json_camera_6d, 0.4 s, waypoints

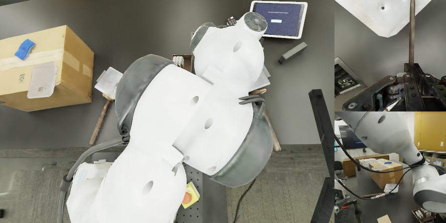R 236 -196 847, -4 16 99, -49 86 -16, 10. Camera 954, -20 -28 -94
{"arm": {"position": [0.236, -0.196, 0.847], "rotation": [0.870, 0.490, -0.046, -0.491, 0.857, -0.158], "gripper": 0.010}}

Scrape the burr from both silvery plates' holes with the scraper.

{"arm": {"position": [0.234, -0.197, 0.846], "rotation": [0.865, 0.500, -0.035, -0.499, 0.853, -0.155], "gripper": 0.000}}
